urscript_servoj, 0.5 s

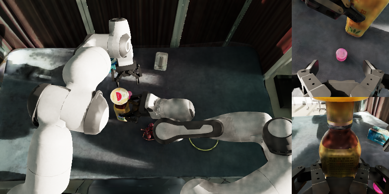R joints -57 77 61 -144 -36 186 -113, 446 74 104, 14 89 -43, 99 -15 1, 53. L joints -16 42 4 -86 -15 103 114, 580 63 93, -43 -12 -89, -26 97 0, 85. Camera 21 -37 1142, 43 1 -90, 5 -100 1
servoj([-0.9994, 1.3410, 1.0650, -2.5126, -0.6342, 3.2393, -1.9681]) # right
rq_move(95) # right
servoj([-0.2792, 0.7347, 0.0726, -1.5010, -0.2701, 1.8053, 1.9937]) # left
rq_move(0) # left

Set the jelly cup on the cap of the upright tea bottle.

servoj([-1.0070, 1.3354, 1.0637, -2.5150, -0.6332, 3.2257, -1.9637]) # right
rq_move(1) # right
servoj([-0.2818, 0.7329, 0.0749, -1.4990, -0.2659, 1.7908, 1.9868]) # left
rq_move(69) # left
